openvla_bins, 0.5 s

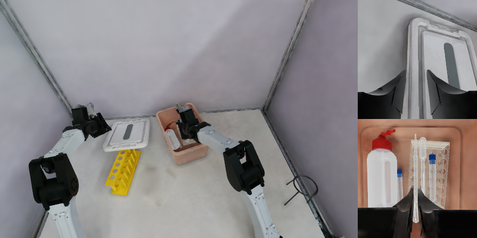R 28 77 1004, -24 -4 97, 93 -28 22, 6. L -380 55 988, 7 -12 99, 90 -43 -12, 35. Camera 853, -3 -68 -73

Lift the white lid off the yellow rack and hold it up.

128 127 128 128 128 129 66 128 128 128 128 128 128 102
